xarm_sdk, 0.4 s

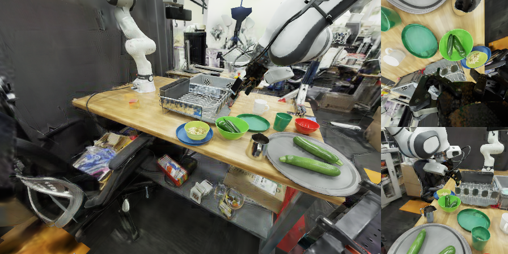R 649 52 203, 37 5 -93, -13 99 0, 88. Camera 197 529 436, 75 -39 -54, -45 -89 2
arm.set_servo_cartesian([649.1, 52.5, 203.0, -179.9, 21.7, -172.3])
arm.set_gripper_position(850)

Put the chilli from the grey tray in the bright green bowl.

arm.set_servo_cartesian([652.5, 52.4, 203.4, -179.8, 21.7, -172.1])
